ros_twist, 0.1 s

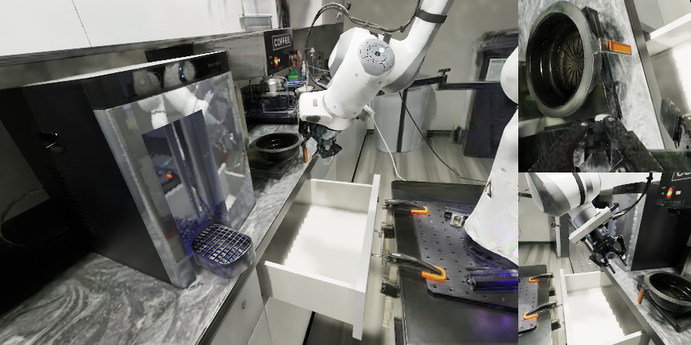R 428 -154 318, 47 -49 -73, -71 28 -64, 44. Camera 278 533 626, 38 -80 -46, -92 -36 -14

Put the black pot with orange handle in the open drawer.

twist: {linear: {x: 0.040, y: -0.035, z: 0.008}, angular: {x: 0.09, y: -0.31, z: -0.12}}
gripper: {position: 0.044}
